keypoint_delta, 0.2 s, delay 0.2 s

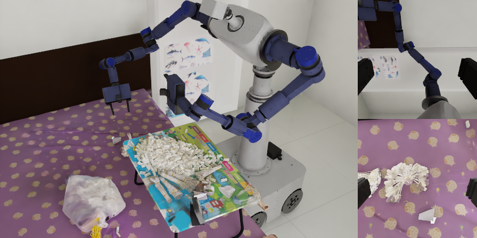R -327 1184 1807, 20 84 -50, -93 1 -35, 82. L -55 821 1478, -40 1 92, 1 -100 1, 70. Camera 1452, 0 56 83, 100 0 0

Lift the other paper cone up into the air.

R500500500 L502501496497509503500518493
